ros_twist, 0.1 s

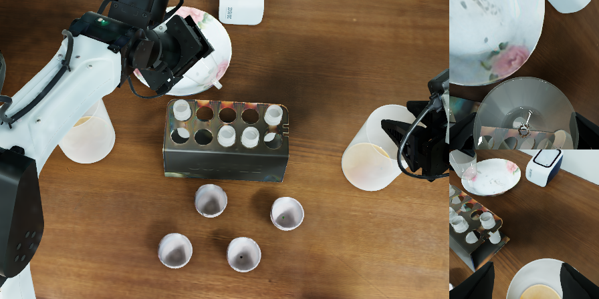R 319 -272 229, 67 55 -50, 61 -79 -4, 48. L 451 30 152, 40 -45 -80, 39 -70 59, 67. Camera 4 3 856, 38 -4 -92, 1 -100 4

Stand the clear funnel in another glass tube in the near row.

right_twist: {linear: {x: 0.000, y: 0.000, z: 0.000}, angular: {x: 0.00, y: 0.00, z: 0.00}}
right_gripper: {position: 0.049}
left_twist: {linear: {x: -0.154, y: -0.080, z: 0.097}, angular: {x: 0.51, y: -1.13, z: -1.40}}
left_gripper: {position: 0.062}
